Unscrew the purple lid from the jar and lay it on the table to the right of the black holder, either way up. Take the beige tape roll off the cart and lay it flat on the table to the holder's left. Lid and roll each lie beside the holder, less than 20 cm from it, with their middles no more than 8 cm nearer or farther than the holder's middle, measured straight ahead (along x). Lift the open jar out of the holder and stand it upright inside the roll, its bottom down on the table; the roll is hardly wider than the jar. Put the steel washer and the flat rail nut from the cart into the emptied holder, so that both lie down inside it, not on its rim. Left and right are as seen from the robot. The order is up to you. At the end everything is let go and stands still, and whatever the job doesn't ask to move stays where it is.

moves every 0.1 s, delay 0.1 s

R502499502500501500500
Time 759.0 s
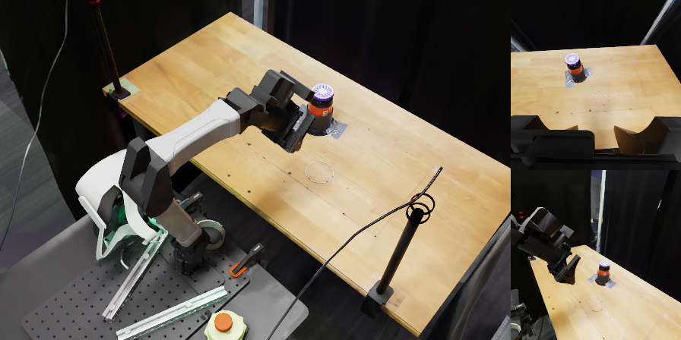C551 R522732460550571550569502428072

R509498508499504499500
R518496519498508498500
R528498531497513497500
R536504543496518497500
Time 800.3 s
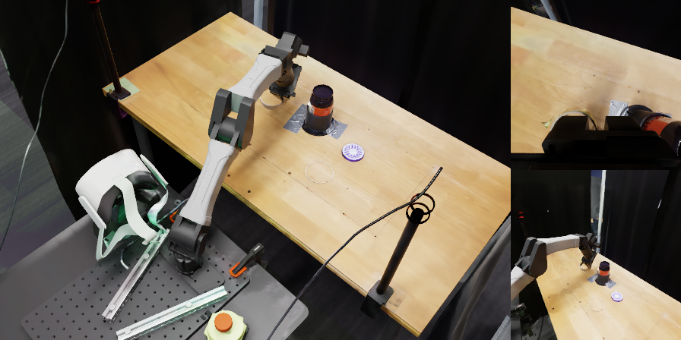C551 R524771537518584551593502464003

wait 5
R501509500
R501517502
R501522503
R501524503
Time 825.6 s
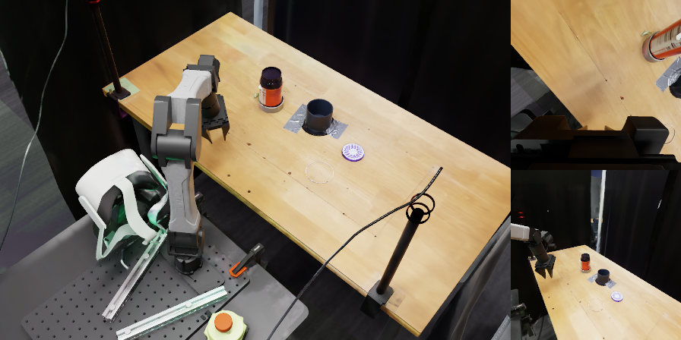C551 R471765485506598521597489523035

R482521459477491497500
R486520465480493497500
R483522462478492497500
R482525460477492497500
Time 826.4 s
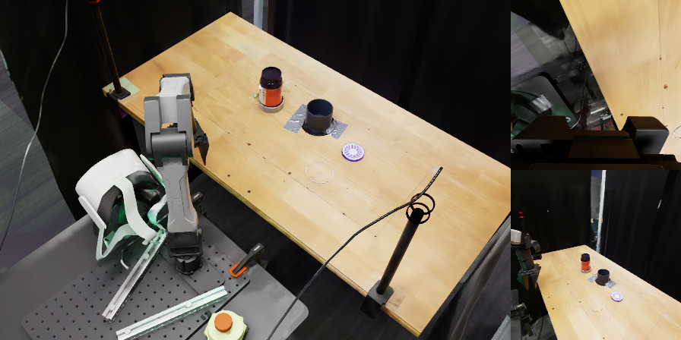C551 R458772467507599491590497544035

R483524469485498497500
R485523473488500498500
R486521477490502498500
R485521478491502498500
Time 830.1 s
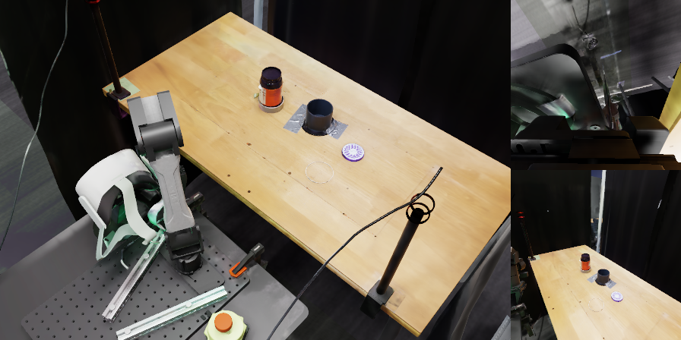C551 R446787452512596474588502548035

R499504500
R499504500
R499504500
R499504500
R499504500
R499504500
R499504500
R499504500
R499504500
R500504500
R499504500
R499504500
R499504500
R499503500
R499502500
R499502500501501500465
R499503500501500500465
R500503500501500500479
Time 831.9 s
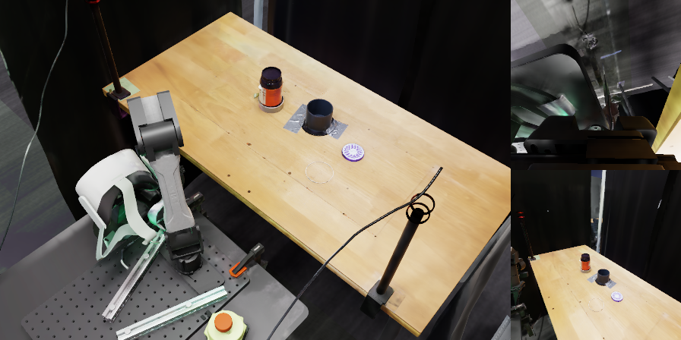C551 R446787452512596474588502547017

R501503500501500500484
R501503500501500500484
R501502500501500500484
R501492502
R502481503
R510473510
R517465518
R525459525
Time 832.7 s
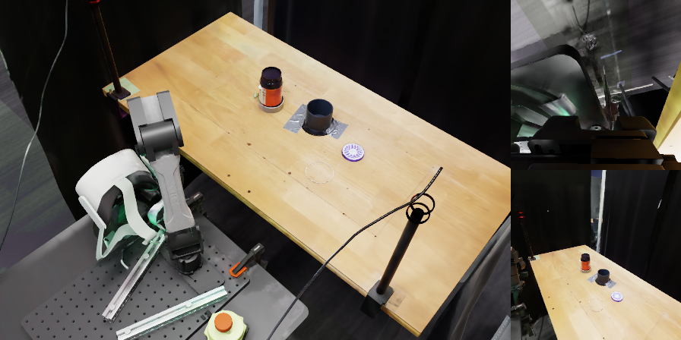C551 R446785453511596474588502547017

R532457527
R526465515499497499490
R519474504497496498490
R513482494495495497490
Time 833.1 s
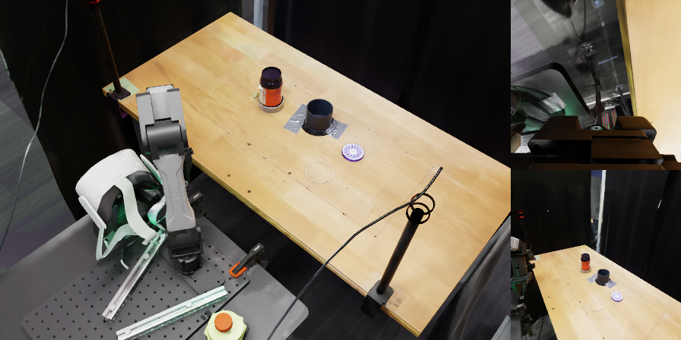C551 R452778462508597478590503545017

R510483494496496497490
R510485496497497497490
R509485498498497497490
R508487499498497498490
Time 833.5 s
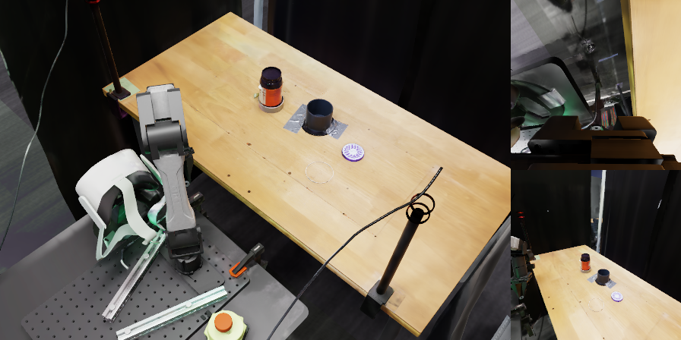C551 R453777461509596475588503546017

R506490499
R505493499
R503496498
R501497500
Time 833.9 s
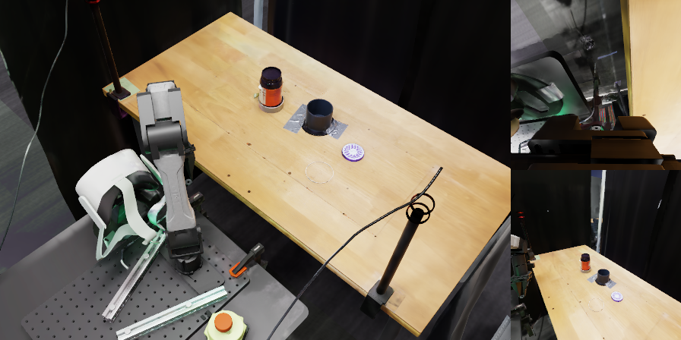C551 R454775460512596473588503548017

R499498502
R499499502
R499499502
R499500502
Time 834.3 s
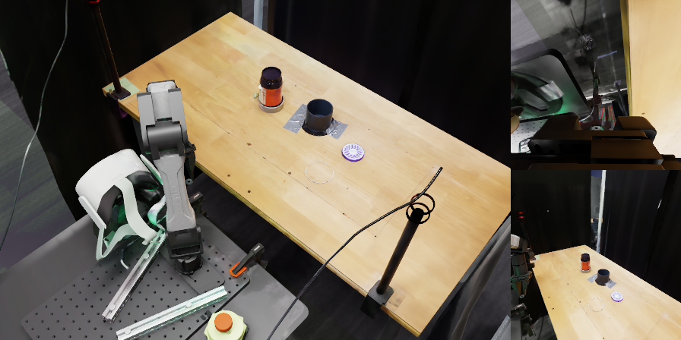C551 R454774460511596474588503548017

hold
R499501501
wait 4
R500501505502502501490
R503502518505506503490
R509502537510511505490
R517503558516516508490
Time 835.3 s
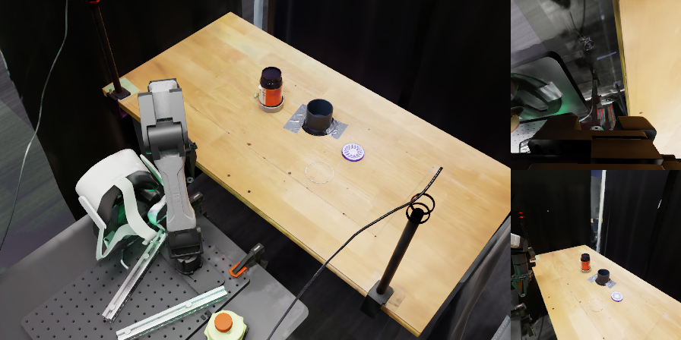C551 R458771466508598480591501542017

R529506575520520509490
R542510586523523511490
R559508593527525511490
R576503594531525510490
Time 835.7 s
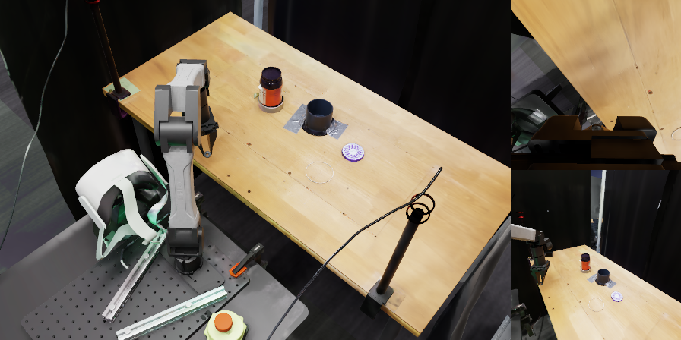C551 R472769488500600501598500520017

R592497589533525507490
R605492578534523505490
R612489564533521502490
R612487548531518500490
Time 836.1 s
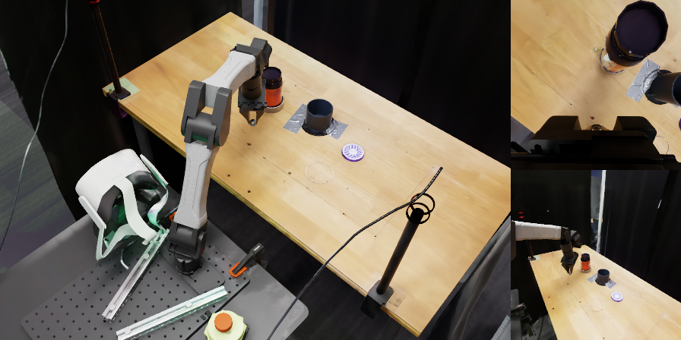C551 R515761512507591540599499486017

R604488534527515498490
R589491523523511498490
R568496517518507498490
R541504514512503500490
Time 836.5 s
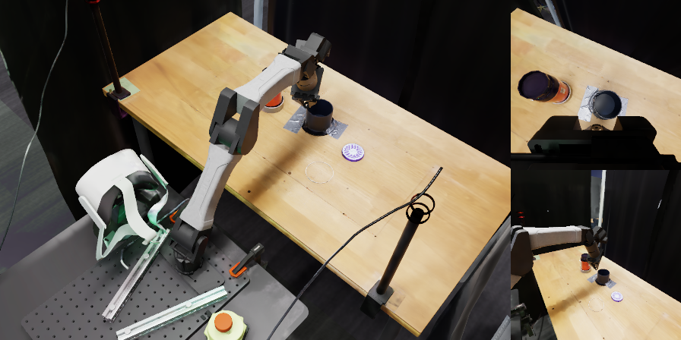C551 R544753515520580557595498469016

R516512515507500502490
R501518515504498503490
R496520515502497504490
R495521514501497504490
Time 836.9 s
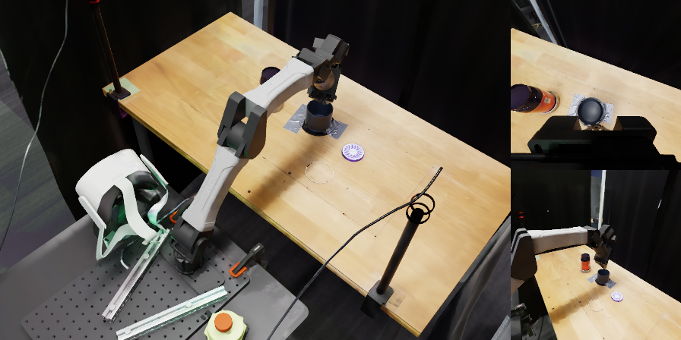C551 R550750515523576561594498467016

R495522513501497504490
R495522513501497504490
R495519511500498504490
R495513508500499503490
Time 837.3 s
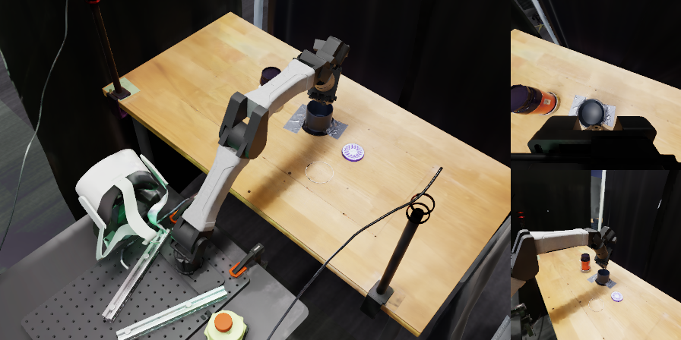C551 R550755517520577561595500469016

R496505505
R498496503
R500494502
R501494500
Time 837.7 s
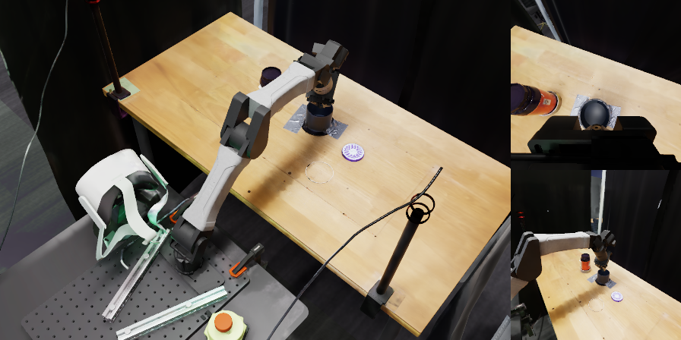C551 R549757518518577561595502469016

R501495499
R501495499
R501495499
R501495499
R501495499
R501496499
R501496499
R501497499
R500497499
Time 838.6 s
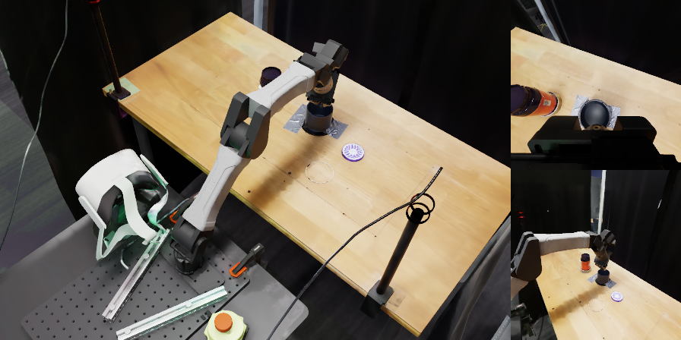C551 R549756518518577562595502469016

R500498498
R500498498
R500499498
R500499498
R500499498
R500499498
R500499498
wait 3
R502506509
R504514519
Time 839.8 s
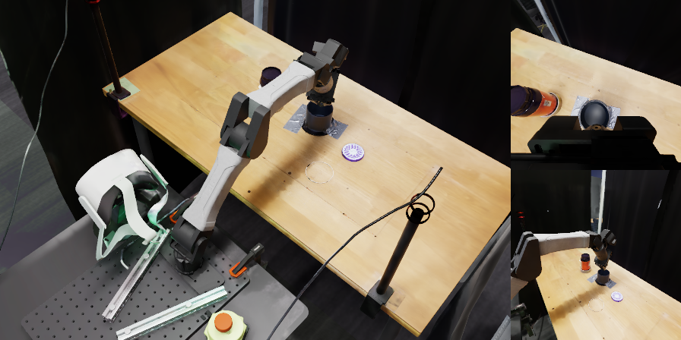C551 R550754519519575563595501469016

R507521523
R504539523497500502490
R498559514492500506490
R497565508491500507490
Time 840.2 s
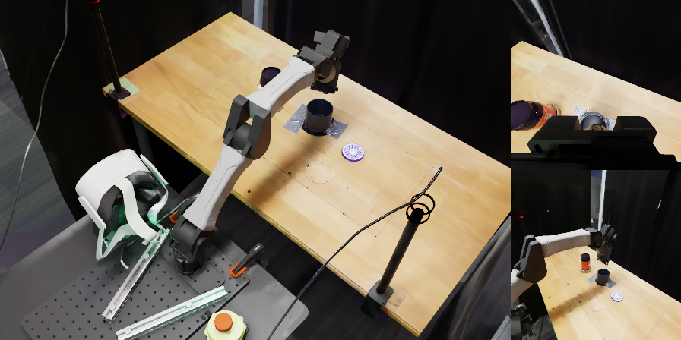C551 R552753526521571567595499470016

R498559504492501506490
R499551502494501504490
R499549503495501503490
R500552504496501503490
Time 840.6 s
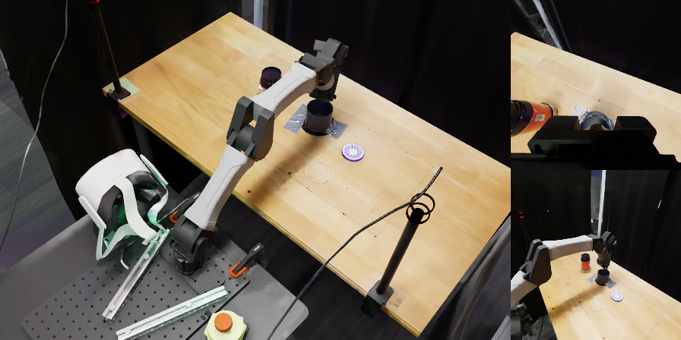C551 R551763527519574564595501470016

R501541505497501502490
R501532506
R501528506
R500529504497501501490
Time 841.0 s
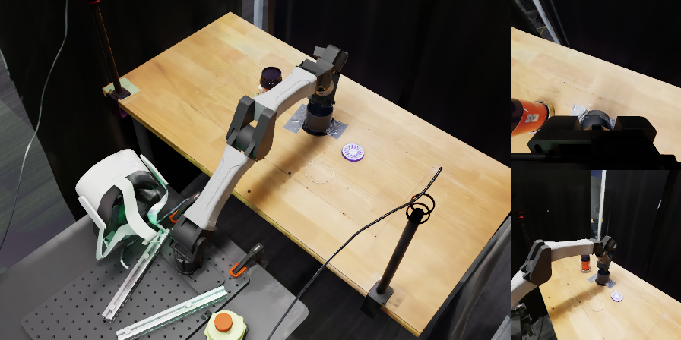C551 R552766527519574564595502470016

R499530503497501502514
R498530502496501502509
R498530501496500502508
R498526499496500502500
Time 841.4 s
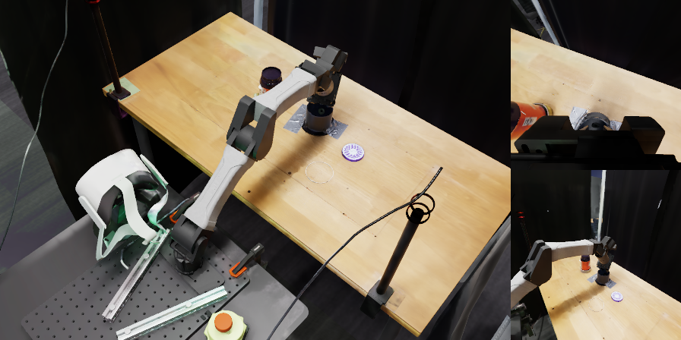C551 R552768528519574564595501470023

R499517498497500502500
R501505499
R502496500
R502495500
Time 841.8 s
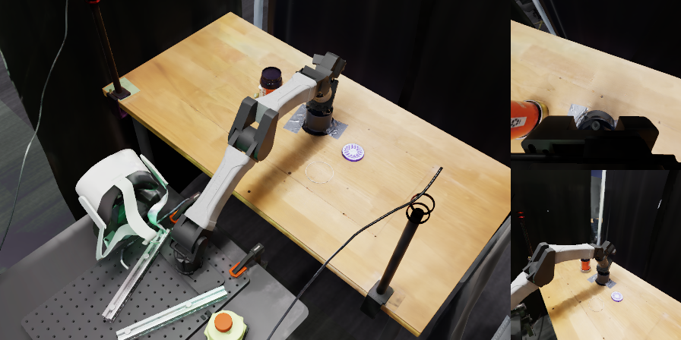C551 R551774528518577562595502470023

R502495500
R499479494
R497463488
R495448482
R491433477
R492435480
R496442485503500498500
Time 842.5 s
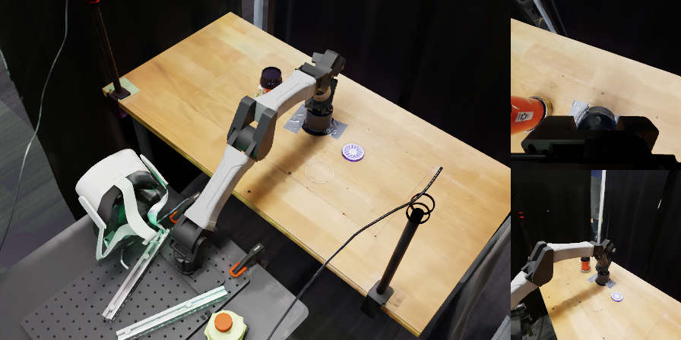C551 R549767525517578560595503470023

R499456489503500498477
R499469489501500499477
R499475489500500499488
R500476490
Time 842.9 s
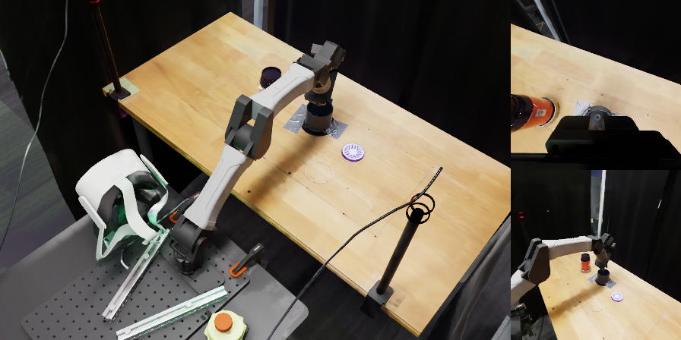C551 R548763525517578561595503469000

R501477492
R501478495502499498500
R501483498502499498500
R500491501
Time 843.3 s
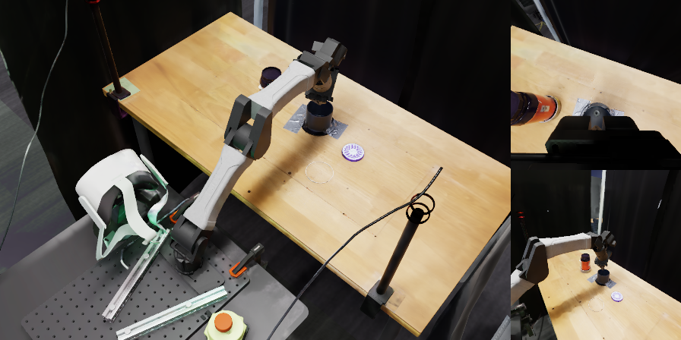C551 R549757522519577561595502468000

hold
R498507501
R498507501
R498507501
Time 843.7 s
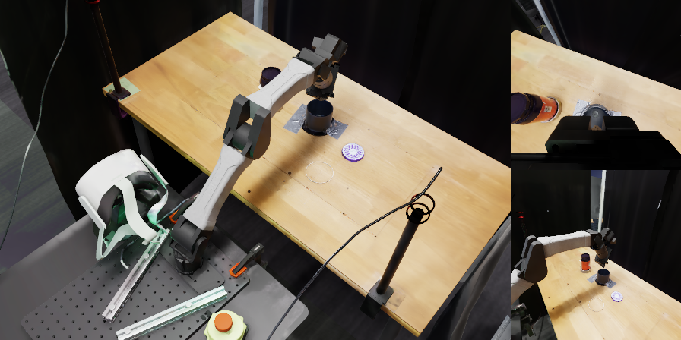C551 R549755522519576562595501469000

R498507501
R499506502
R499506501
R499506501
R499506501
R499506501
R499506501
R497506500
R493506498499501503500
R487507495498502505500
R479503492498504508500
R471497487498506510500
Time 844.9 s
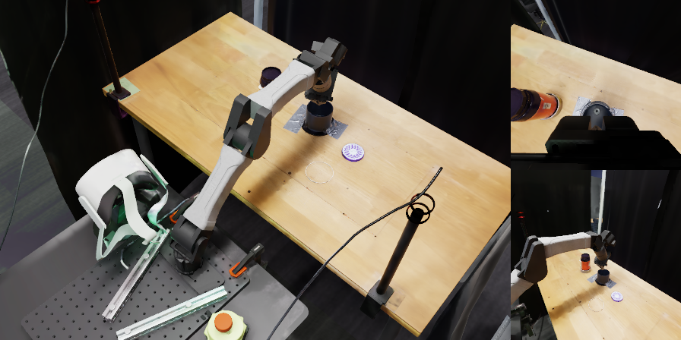C551 R546763519514581557595505468000

R463487483498509512500
R455480480498510514500
R446480476497512516500
R438487470494513519500
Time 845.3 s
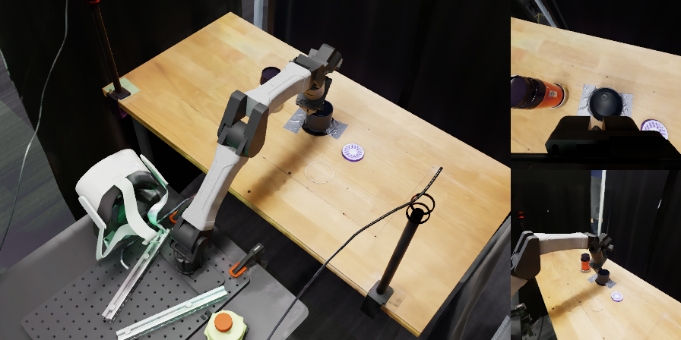C551 R535761512508585552590516460000

R433493462491515521500
R430496457489516521500
R427498451488518522500
R426498447487519521500
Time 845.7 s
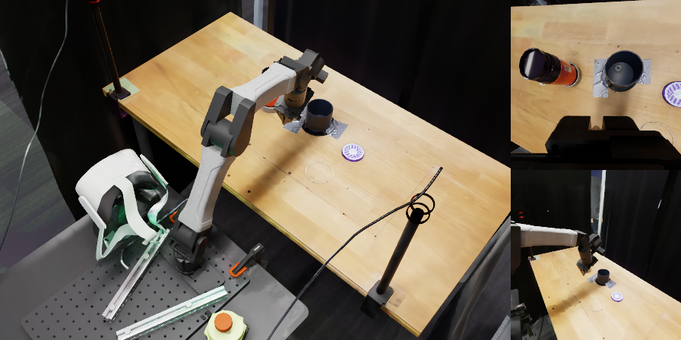C551 R517762500497591541582526448000

R425498444486520520500
R426499441485521519500
R427501439483521518500
R429503437482522518500
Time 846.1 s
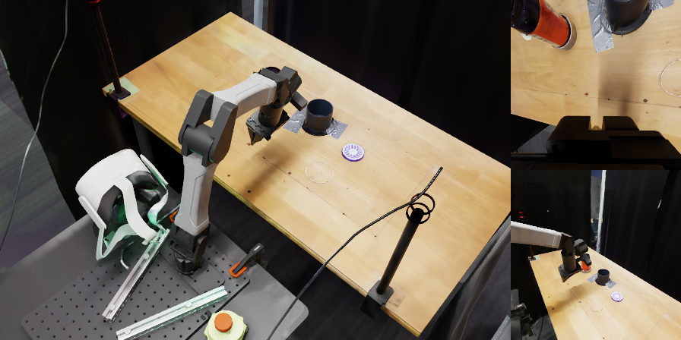C551 R495764480485595527566530431000

R433506436481522516500
R436508435481521515500
R440508437481520513500
R444509440482519511500
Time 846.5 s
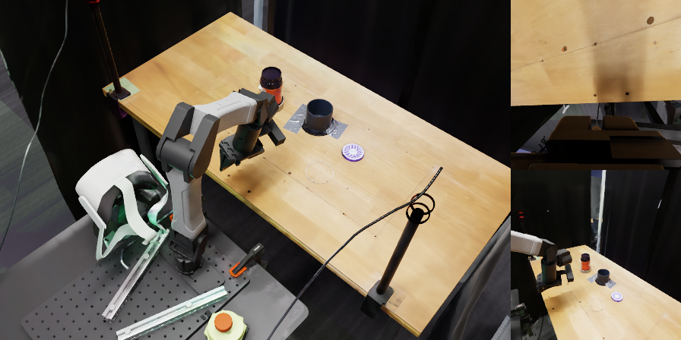C551 R476767459474596511548523416000

R450509445482519509500
R455510448483517507500
R461510454484516506500
R467509459485514505500
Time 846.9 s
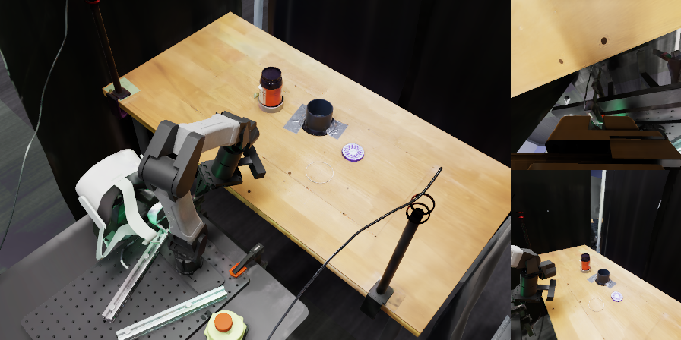C551 R462771442467594500534512407000

R473508467487512504500
R479506475490510503500
R485504483493508501500
R491502490496506500500
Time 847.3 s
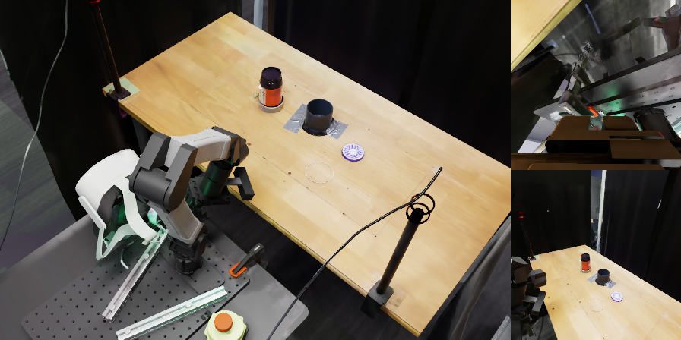C551 R455774433463593493526503404000

R494501494497504500500
R496502496498503500500
R496502496497502500500
R496502495497502500500
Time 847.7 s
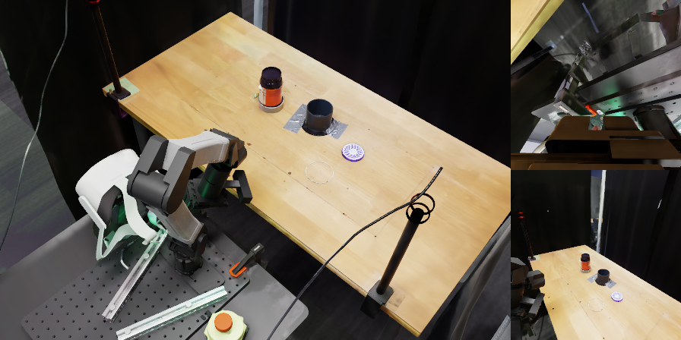C551 R455773433463593493525503403000

R496502496498502500500
R497501496
R498500498
hold
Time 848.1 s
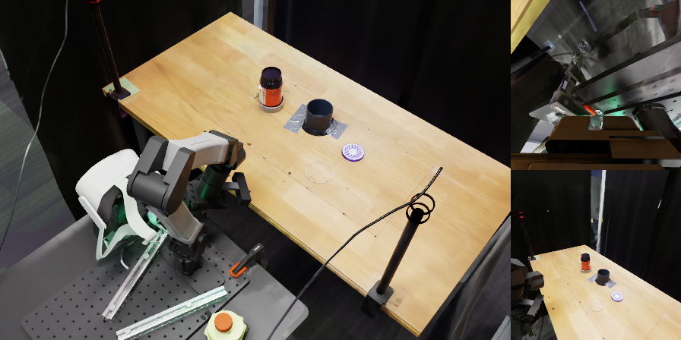C551 R454774432463593492523501403000

hold
hold
hold
R497505498
R496509497
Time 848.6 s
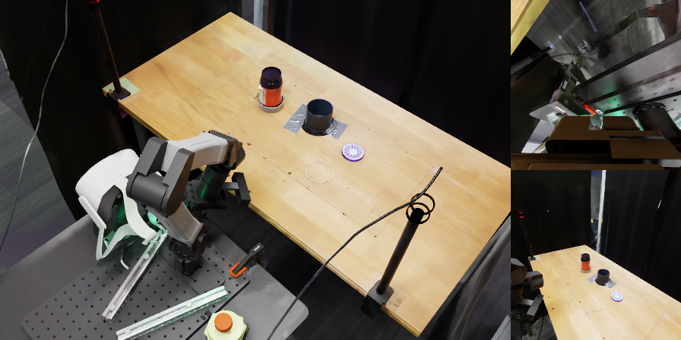C551 R454774431463593492523501403000

R495511498
R498511502
R500511507504501498500
R501511509505501498500
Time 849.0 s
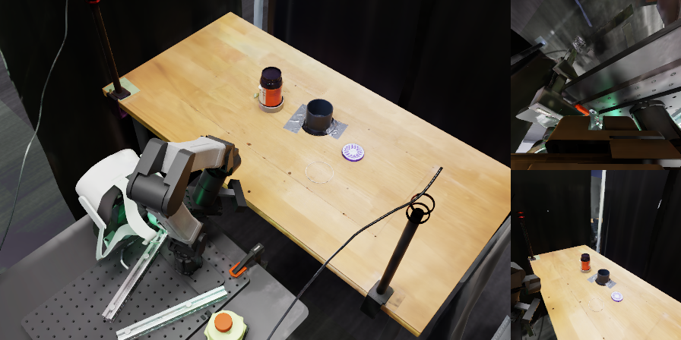C551 R451777427461591487524496403000

R501512510506501498500
R501511511506501498500
R503508512506501498500
R504506513506500498500
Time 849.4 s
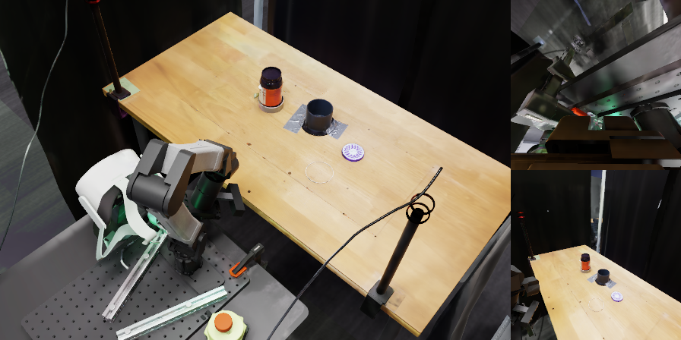C551 R450778427461591487523496403000

R505505513506500498500
R504504512506500498500
R504504511505500498500
R504503509504500498500
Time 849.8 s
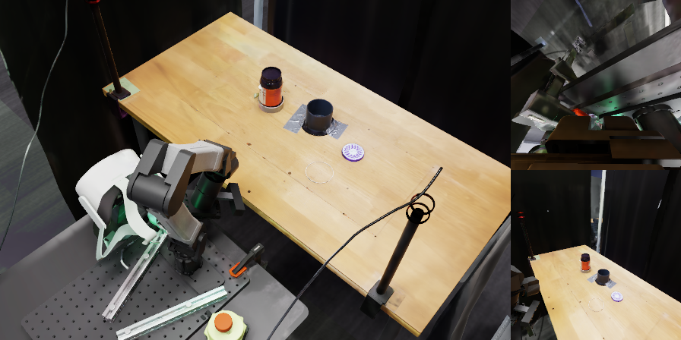C551 R450779428462592489523498403000

R503502506503500499500
R502501504
R501500502
hold
